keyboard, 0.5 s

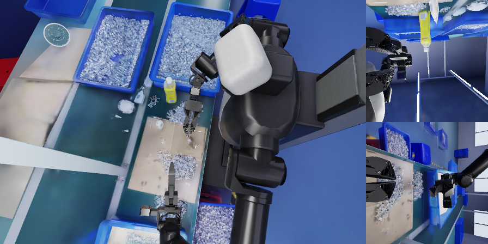R 23 882 222, -18 35 -92, -98 0 20, 2. L -50 838 70, 1 -17 99, 5 -98 -17, 28. Camera 1047, 0 95 30, 100 0 0

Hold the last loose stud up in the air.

R> a12 r12 s21 k5 j1 x2 L> d5 r9 w7 i4 q4 l6
